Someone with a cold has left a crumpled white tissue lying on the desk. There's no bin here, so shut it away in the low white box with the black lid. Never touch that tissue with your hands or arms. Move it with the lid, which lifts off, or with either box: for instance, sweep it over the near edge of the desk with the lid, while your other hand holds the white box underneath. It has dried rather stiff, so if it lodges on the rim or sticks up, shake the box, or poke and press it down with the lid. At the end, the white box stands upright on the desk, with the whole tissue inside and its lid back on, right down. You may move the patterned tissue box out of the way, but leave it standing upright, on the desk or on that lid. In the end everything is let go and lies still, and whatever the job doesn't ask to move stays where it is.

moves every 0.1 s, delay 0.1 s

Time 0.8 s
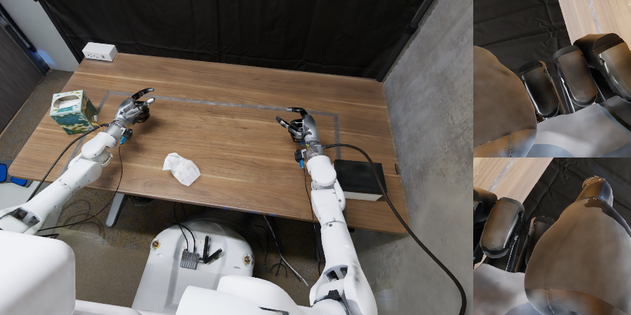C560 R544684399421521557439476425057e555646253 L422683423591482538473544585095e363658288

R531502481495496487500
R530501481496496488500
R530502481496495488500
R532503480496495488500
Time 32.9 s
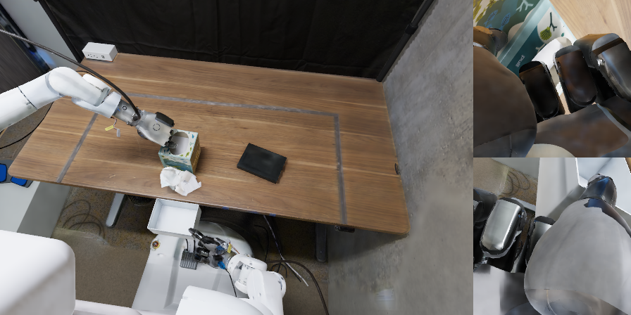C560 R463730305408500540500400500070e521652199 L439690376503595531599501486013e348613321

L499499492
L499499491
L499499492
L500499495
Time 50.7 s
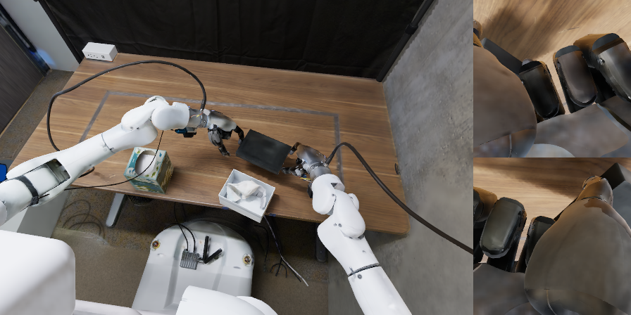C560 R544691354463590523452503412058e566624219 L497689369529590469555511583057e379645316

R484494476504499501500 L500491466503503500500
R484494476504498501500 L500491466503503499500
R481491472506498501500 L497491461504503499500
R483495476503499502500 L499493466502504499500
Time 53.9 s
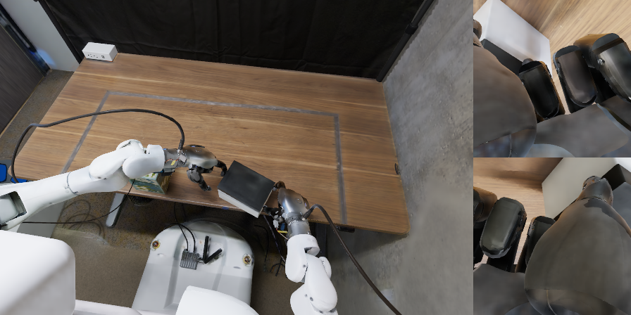C560 R529702327463588529450508414058e550626192 L482697343527593475557505582057e358648300

R488496510494498501500 L503507500492502498500
R488497510494497501500 L503508500492501498500
R489497512497497501500 L504506501494501499500
R489496512 L504503501497502500500
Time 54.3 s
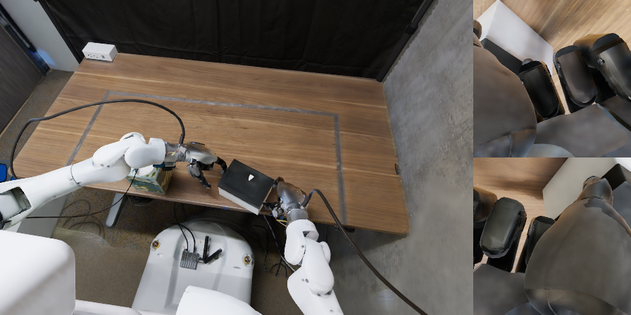C560 R529702331465591521450500413058e553628198 L482699346529590467557512581057e359648302

R489497510 L504501500
R489498507 L505500497
R489499506 L505500496
R490499506 L505500496
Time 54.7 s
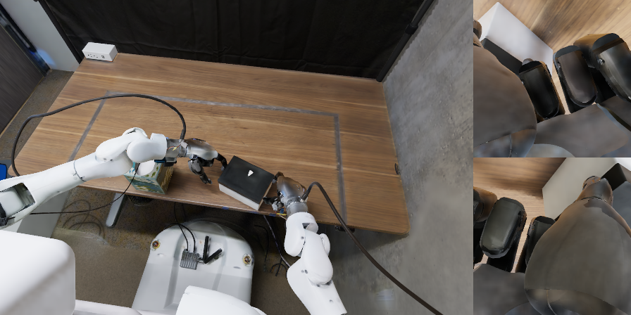C560 R529701334465591521450500413058e555629202 L482700350528590466557513581057e361648304

R490499507 L506499497
R490499505 L506499496
R489499502 L505499493
R489499500 L505499490
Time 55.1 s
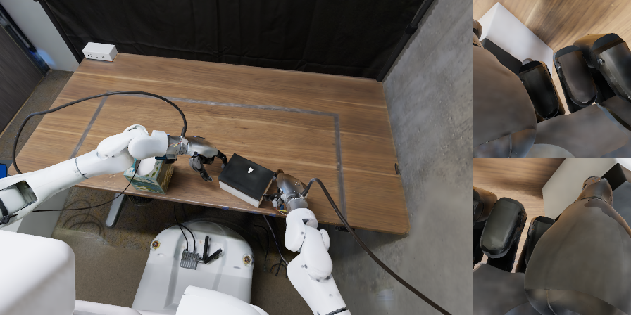C560 R530701337465591521450500413058e555630204 L482700352528590466557513581057e362647305

R489499500 L505499490
R489499500 L505499490
R489499499 L505499490
R489499499 L505499489
R489499499 L505499489
R489499499 L505499489
R489492499 L505492489
R489484499 L505485489
R489481499 L505481489498502499500
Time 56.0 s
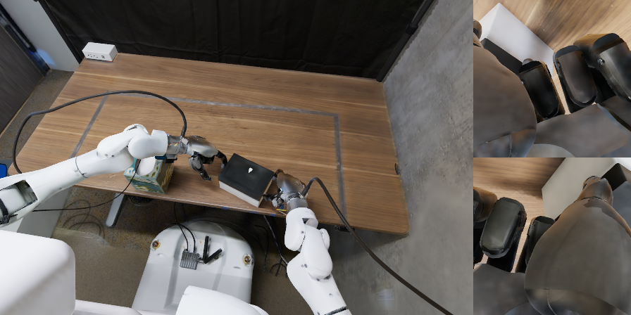C560 R529701336464591520450499413058e555630204 L482699352528590465557514581057e362647305

R489481499500498502500 L505480490498502499500
R487487496498498503500 L503485486496502500500
R486491494497498503500 L502489484495502500500
R483493489498498503500 L499491480496503500500
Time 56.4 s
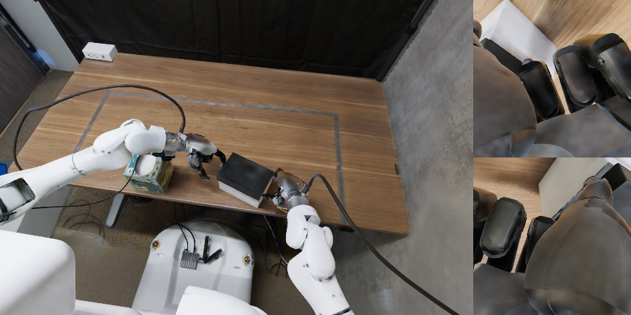C560 R528696335463591517450496413058e556629203 L481695350526589462556518581057e361646306

R481493485499498503500 L497492476497503500500
R479495480 L495494470
R478496478 L494495468
R476496477 L493496467
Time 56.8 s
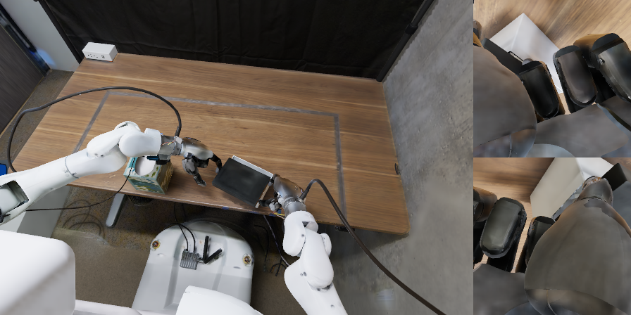C560 R525696328461591515450493413058e554626199 L477694343525588459556521580057e358646303

R477495479 L493495468500502498500
R481496487 L498495476
R483496489 L499495478499502498500
R483495488 L499495478499502498500
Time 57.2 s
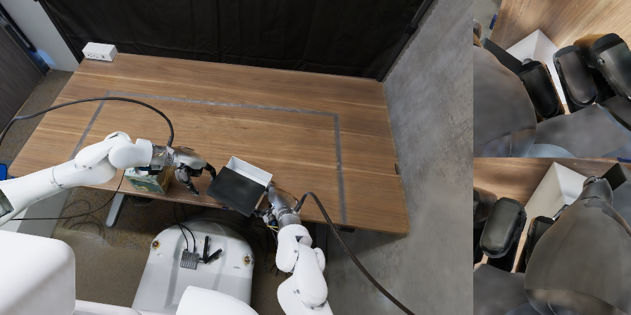C560 R521696321461591514450492414058e551623192 L473694336525588460556521580057e352645298

R481495487 L498496477
R484495491 L500496481
R485495494 L501495484
R485495495 L501495484
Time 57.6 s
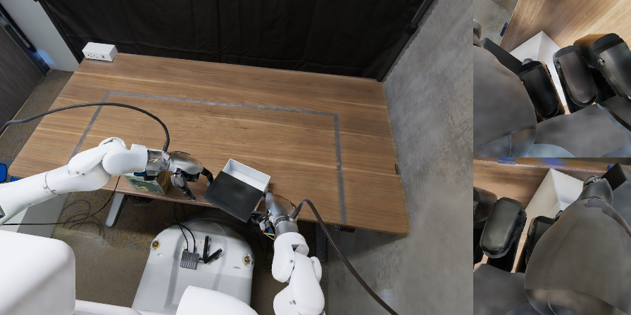C560 R518696316461591514450492414058e550620189 L471694332525588459556521580057e349644296

R485495494 L501496484
R485495494 L501496484
R485496494 L501496484
R485496495 L501496485
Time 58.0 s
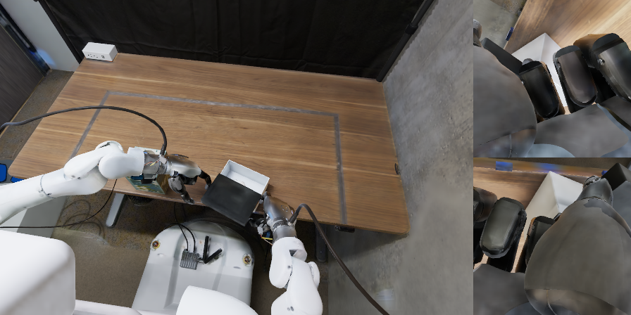C560 R517696314462591514450493414058e549619187 L470694329525588459556521580057e347644294

R486495497 L503496487
R488495500 L504496490
R488495501 L505496491
R488495501 L505496491
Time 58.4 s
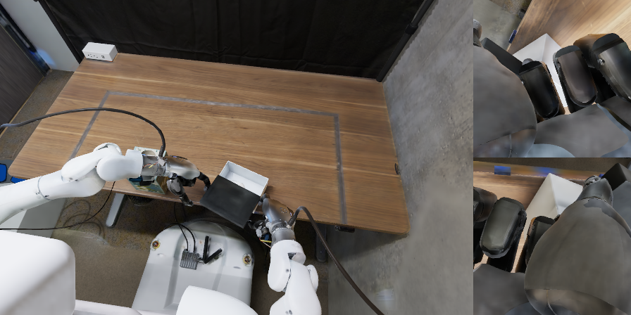C560 R516696313462591514450493414058e548618186 L469694328525588459556521580057e346643293

R489495501 L505496491
R489495501 L505496491
R489495501 L505496491
R489495501 L505496491
R489487502 L505488492
R489479503 L505480492
R488476499 L504477489500502498500
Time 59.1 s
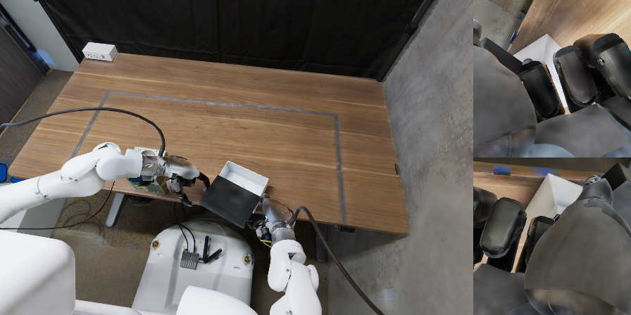C560 R516695312461591514450492413058e548617185 L469693328525588459556521580057e346643293

R486478495 L502479485500503498500
R483486487 L499486477500503498500
R482492485 L498492475
R481495486 L498495475
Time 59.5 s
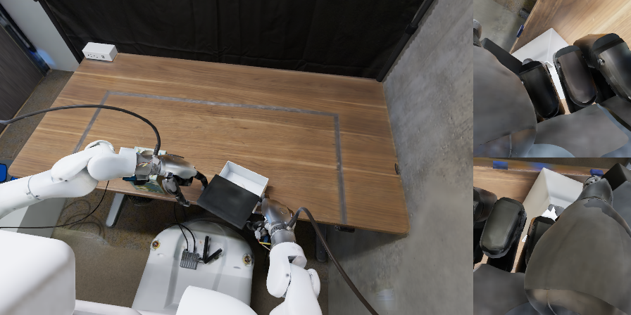C560 R515690309462591514450493414058e546613182 L467688325525588460557520580057e344641293

R483495490 L500495480
R484494493 L501495482
R485494494 L501495483
R485494494 L501495484
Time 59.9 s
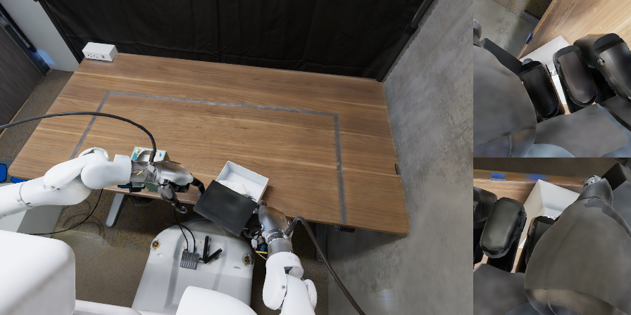C560 R513690305462591514450492414058e544609179 L466688320525588460557520580057e341640290

R485494495 L501495484
R485494495 L501495485
R485494495 L501495485
R486494498 L503495487
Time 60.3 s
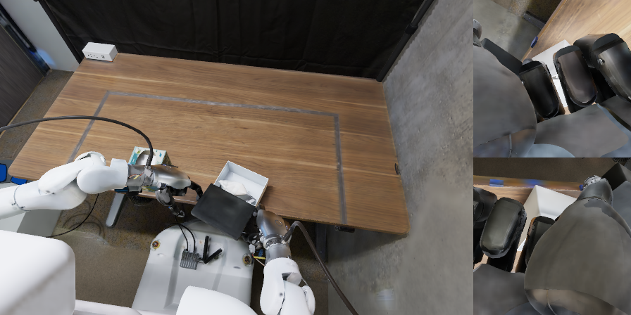C560 R512690302462591514450492414058e543606177 L464688317525588460557520580057e340639288

R487494501 L504495490
R488493502 L505495492
R488493502 L505495492
R488493502 L504495492
R489494503 L504495492
R489494503 L505495492
R489494503 L505495492
R491502508502497502500 L507503495499501499500
R494510513502496502500 L509511499499499499500
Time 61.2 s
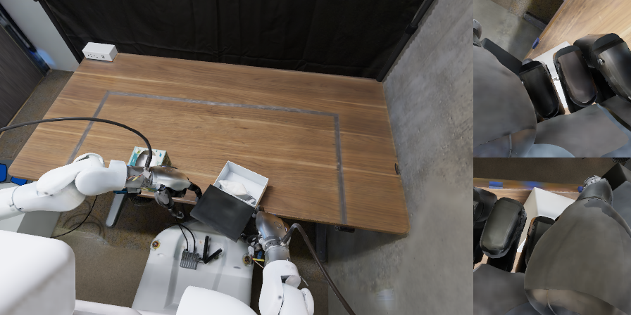C560 R511690301462591514450493413058e543606177 L464688317525588460557520580057e339639288

R498512521501496502500 L513515506
R501510527501496502500 L516513512
R504503533502497501500 L519506520
R505499536502497501500 L520501524
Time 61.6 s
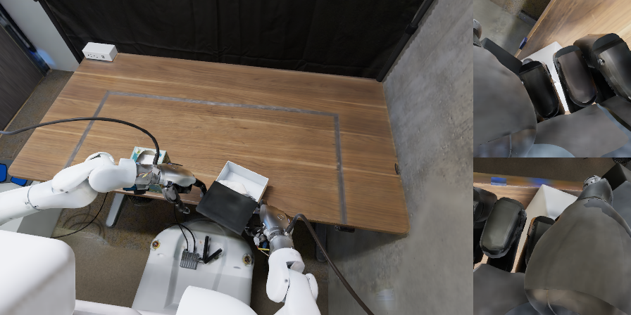C560 R515696309461591513452492412058e547614184 L468694323526588460554520581057e344643290

R500496525502498502500 L515498514
R500495525502498502500 L516498514
R503496529501498502500 L519498518
R501494525502497501500 L516497513
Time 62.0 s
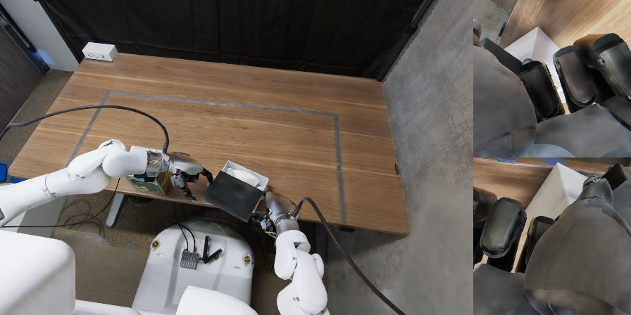C560 R520697319461591513453492412058e551621191 L472695334526588460554520581057e350645296

R500493523502497501500 L514496511
R501494525 L516496514
R501482525503498501500 L517484515501501498500
R499473520504498500500 L514475509502501497500
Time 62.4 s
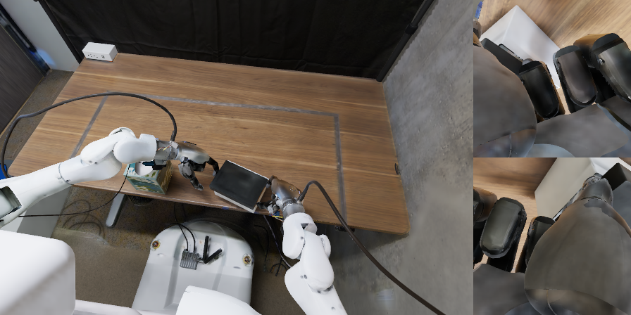C560 R524696329461591513453493412058e555626199 L476694343527588461554520582057e356646301

R501476524504498500500 L517478514502502497500
R505482532504498500500 L521483522502503497500
R503489525503498500500 L518490515501503498500
R502495525 L517495515
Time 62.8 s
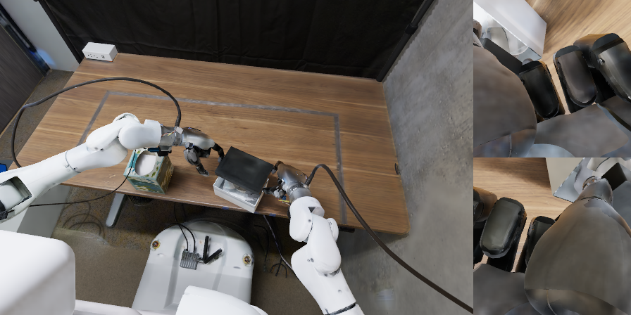C560 R529689338463591517453497412058e558628206 L481687352529589464554516583057e361645307

R504499529 L519498519
R504497529 L519498519500502498500
R504497527502498501500 L519498517
R503498525502498501500 L518499515
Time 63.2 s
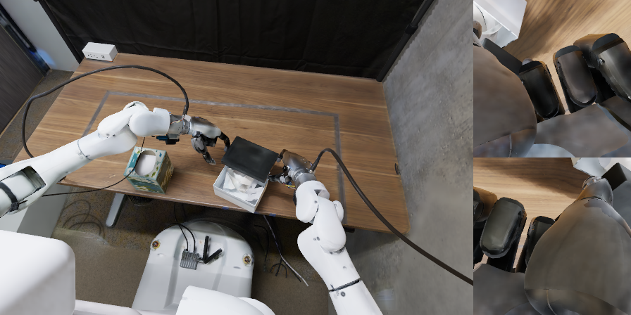C560 R533689349463591517453497412058e562630215 L486687362529589465554515583057e368644313

R502498523 L517498513500502499500
R499498519 L515498509
R496498511 L511498502500503499500
R495498509502498500500 L511498500500503499500
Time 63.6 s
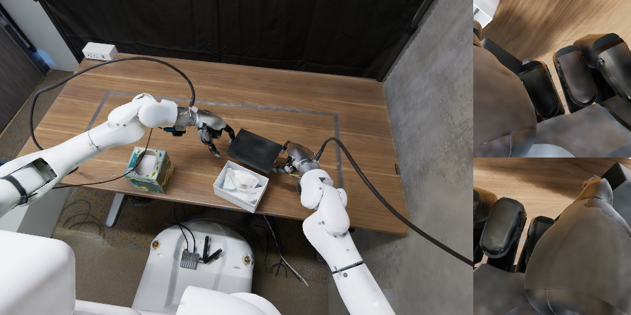C560 R537689356463591518453498412058e563631222 L489688370529589465554515583057e373642317

R495498509 L511498499
R496498509 L511497500
R495497509 L511496499500503498500
R495498508 L511497498500502498500
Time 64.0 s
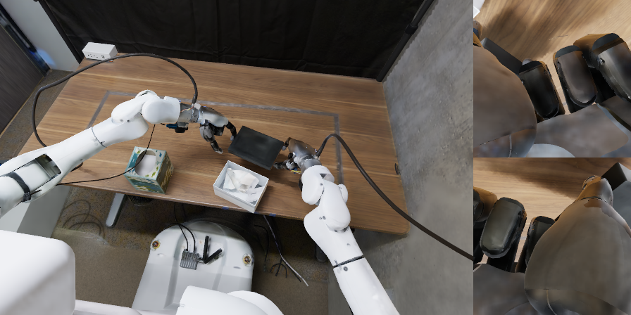C560 R538689360463591519453500412058e564631225 L491688373529589466554514583057e375641318

R495498507 L510497498
R495498507 L511497497
R494498505 L510497496500503499500
R493498503 L508497494500503499500
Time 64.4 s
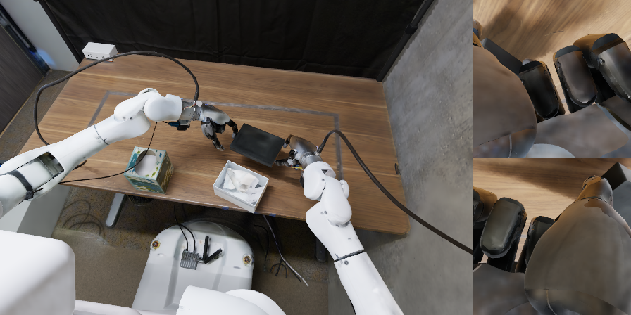C560 R540689362463591519453500412058e564631227 L492688376530589466554514583057e377641319

R492498501 L507497492499503499500
R491498501 L507497491
R491498500 L507497491
R492498500 L507497491
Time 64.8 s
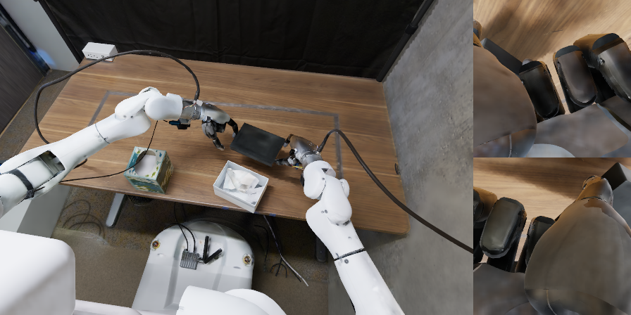C560 R540689363463591519453500412058e564631227 L492688376529589466554514583058e377641320

R492498500 L508496491
R492498500 L508496491
R492497500 L507496491
R492497500 L507497491
R492498500 L507497491
R491498500 L507497491
R491498501 L507497491
R492498501 L507497491
R487496487503498501500 L503494478502503499500
R483495474505499501500 L499492466504503499500
R479496465506499502500 L497491457505504499500
R479496464507499502500 L496490455506504499500
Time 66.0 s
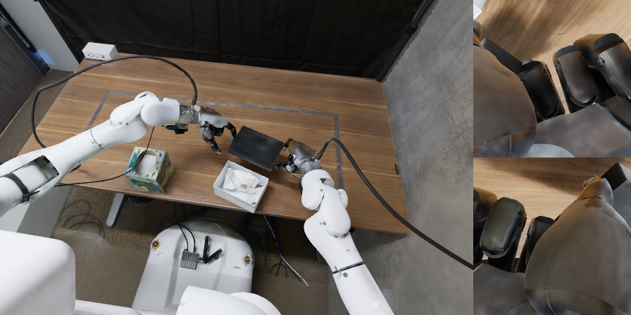C560 R538688357463590523452503412058e562631220 L490687371528591469555511583058e373642317

R483496474505499501500 L500491466504504499500
R482496474504499501500 L500491465503504499500
R480493470506499502500 L496490462505504500500
R481495475504499502500 L498493465503504500500
